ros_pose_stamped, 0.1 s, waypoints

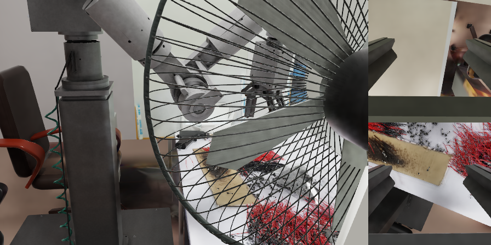R 410 -210 220, -5 18 -98, 32 -93 -19, 74. L 367 485 273, -7 3 -100, -100 -7 7, 74. Camera 143 -985 476, 9 95 -30, 100 -10 0
right_pose: {position: {x: 0.4101, y: -0.2104, z: 0.2196}, orientation: {x: -0.982, y: -0.163, z: 0.011, w: 0.095}}
right_gripper: {position: 0.0742}
left_pose: {position: {x: 0.3668, y: 0.4854, z: 0.2732}, orientation: {x: 0.730, y: -0.683, z: -0.036, w: 0.013}}
left_gripper: {position: 0.0735}

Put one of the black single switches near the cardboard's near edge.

right_pose: {position: {x: 0.4032, y: -0.1988, z: 0.2147}, orientation: {x: -0.978, y: -0.180, z: 0.017, w: 0.103}}
left_pose: {position: {x: 0.3670, y: 0.4853, z: 0.2734}, orientation: {x: 0.730, y: -0.683, z: -0.036, w: 0.013}}
